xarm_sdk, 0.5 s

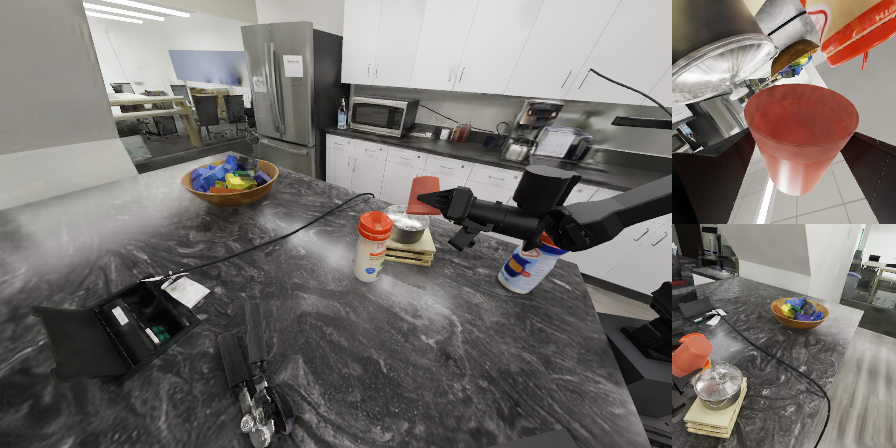R 484 -136 201, 88 -47 -10, 45 73 51, 67. Camera 625 318 428, 12 -81 -58, -98 -17 4
arm.set_servo_cartesian([483.6, -136.1, 200.6, 101.5, 58.9, 71.8])
arm.set_gripper_position(665)

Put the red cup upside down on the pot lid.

arm.set_servo_cartesian([492.9, -168.0, 214.6, 114.7, 78.3, 80.8])
arm.set_gripper_position(600)
